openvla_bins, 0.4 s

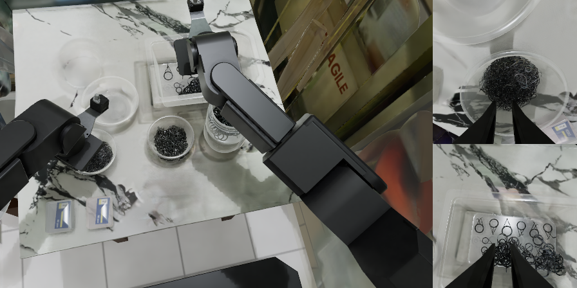R -42 -186 716, -22 -21 95, 96 -20 17, 19. L -273 27 691, -10 34 93, 86 49 -9, 19. Camera 718, 10 -35 -93

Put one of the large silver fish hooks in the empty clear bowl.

128 128 128 128 128 128 45 127 128 131 128 129 129 48
